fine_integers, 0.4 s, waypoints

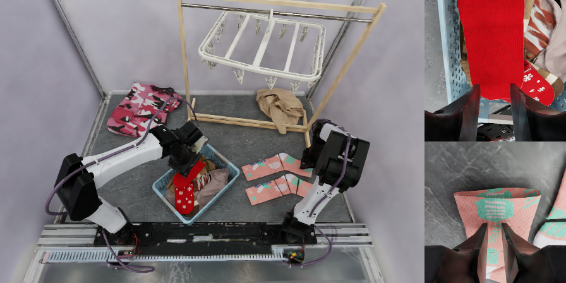R 283 -430 23, -11 -19 -97, -91 40 3, 16. L 199 89 132, 23 -17 -96, -61 -80 0, 32. Camera -193 1 891, 57 -2 -82, -1 -100 2
28346,-42958,2302,16058,-24576,1470,1559,19906,8936,13183,28603,-9661,4192,3205

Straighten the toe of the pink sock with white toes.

28199,-42946,1976,16050,-24572,1541,87,19921,8959,13179,28607,-9662,4193,3138
